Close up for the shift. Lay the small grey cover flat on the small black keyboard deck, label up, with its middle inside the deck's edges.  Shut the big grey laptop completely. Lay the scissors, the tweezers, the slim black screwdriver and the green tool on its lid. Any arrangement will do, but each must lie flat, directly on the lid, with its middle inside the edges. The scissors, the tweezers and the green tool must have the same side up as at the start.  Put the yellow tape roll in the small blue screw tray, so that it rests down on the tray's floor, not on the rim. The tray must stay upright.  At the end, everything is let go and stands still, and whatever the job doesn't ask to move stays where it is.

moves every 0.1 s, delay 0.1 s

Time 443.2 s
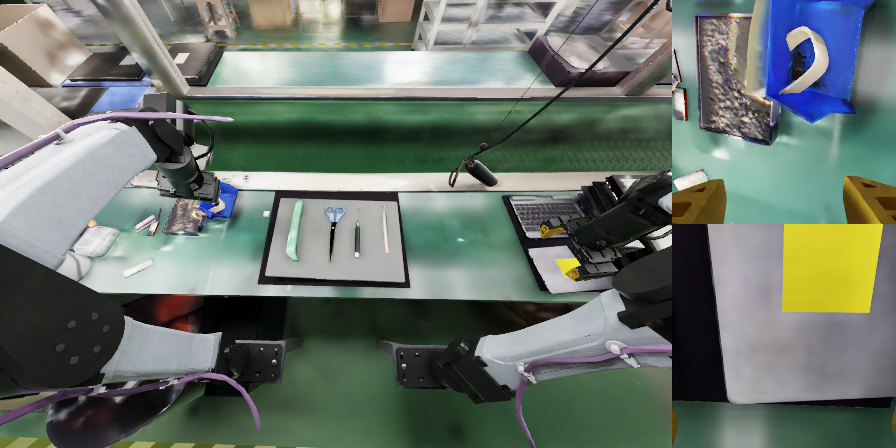C563 R637629291513599495507494400090 L411605323460589520592539507050

R509499500500501496500
R507499500500501497500
R505499501
R502500501
hold
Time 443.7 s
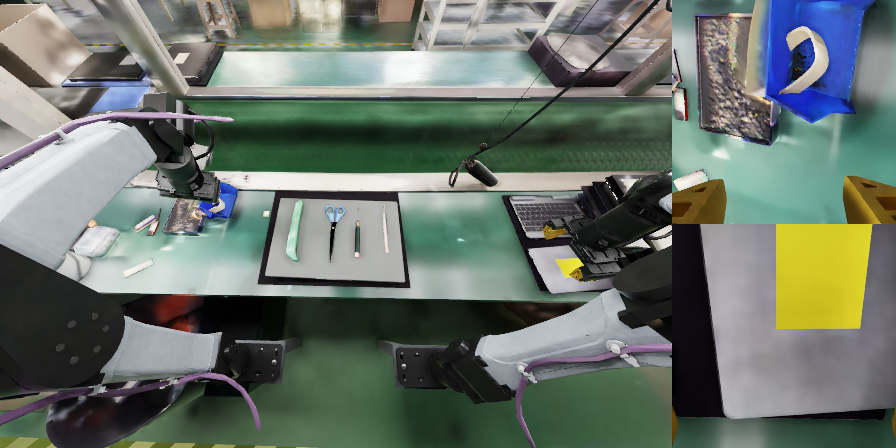C563 R639628291517598493506492400090 L411605323460589520592539507050

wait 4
R499509499498500502500
R500518499497500504500
R500523499496500505500
R501522499497500504500
R502514500498500503500
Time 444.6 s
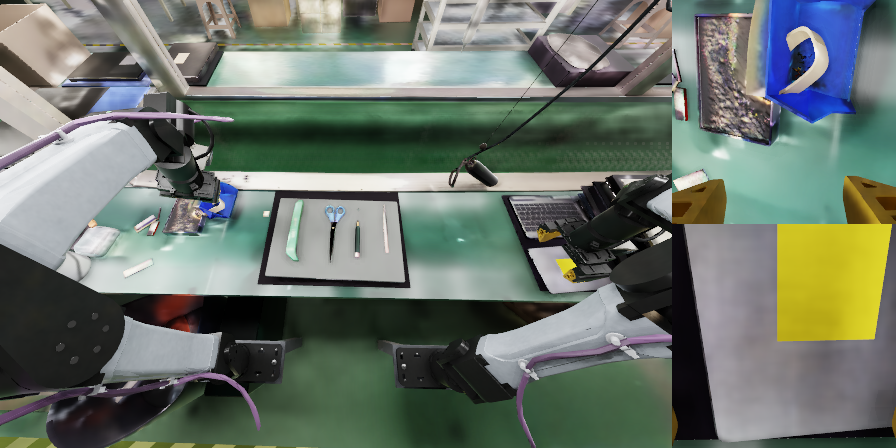C563 R639634291513599490506490401090 L411605323460589520592539507050

R503509501
R502506501499500501500
R501506501
R500504500
hold
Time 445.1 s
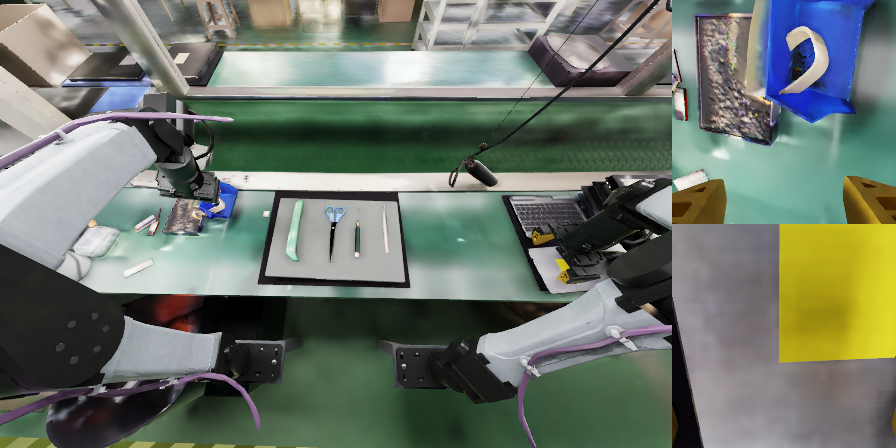C563 R639638291511599489506488401090 L411605323460589520592539507050

hold
R499501499499499501500
R498501495498498503500
R498501490497497504500
R495500485495493507500
R490500481494489509500
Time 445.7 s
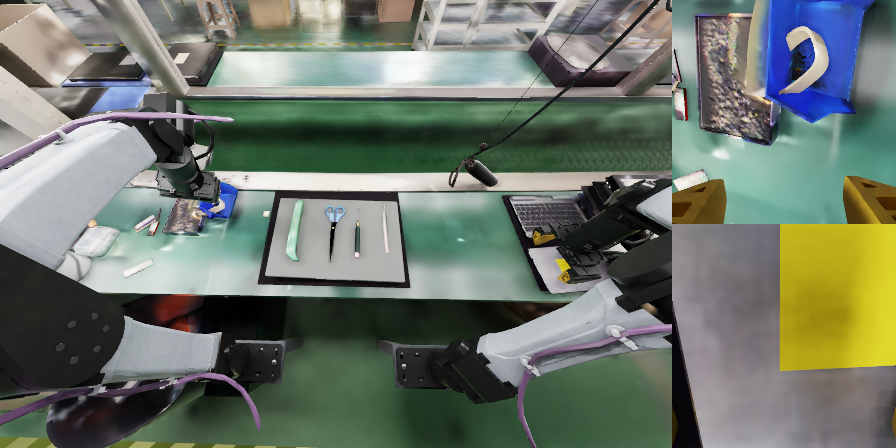C563 R640638290511599489506488401090 L411605323460589520592539507050

R486500477492484512500
R482500473491481514500
R480499468490479517500
R479499464489478518500
R479498463490480518500
